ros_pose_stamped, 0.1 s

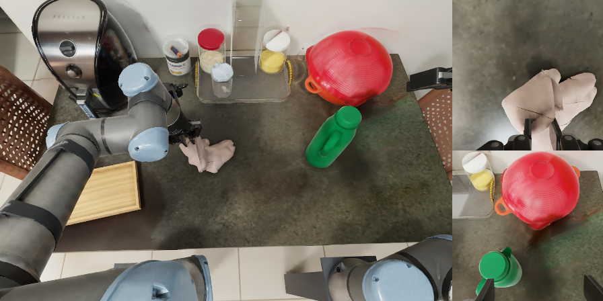R 371 -357 414, 47 1 -88, 0 -100 -1, 87. L 415 164 112, 4 -22 -97, 17 -96 23, 22. Camera 32 65 847, 43 -2 -90, -3 -100 1
right_pose: {position: {x: 0.3709, y: -0.3571, z: 0.4135}, orientation: {x: -0.970, y: 0.000, z: -0.245, w: 0.003}}
right_gripper: {position: 0.0872}
left_pose: {position: {x: 0.4146, y: 0.1640, z: 0.1121}, orientation: {x: 0.989, y: 0.089, z: 0.009, w: 0.114}}
left_gripper: {position: 0.0221}

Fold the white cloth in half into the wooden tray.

left_pose: {position: {x: 0.4111, y: 0.1648, z: 0.1239}, orientation: {x: 0.989, y: 0.089, z: 0.009, w: 0.114}}
left_gripper: {position: 0.0000}
